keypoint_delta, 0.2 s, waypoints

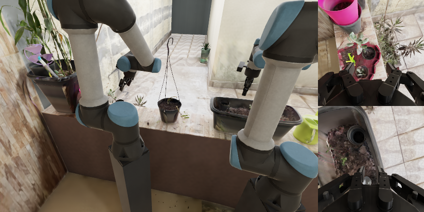R 511 486 904, -2 100 7, 50 -5 86, 28. L -228 521 1034, -38 91 19, 43 0 90, 75. Camera 712, 0 55 84, 100 0 0

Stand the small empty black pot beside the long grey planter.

R395531489497501496501500504 L500500500502500504498500496
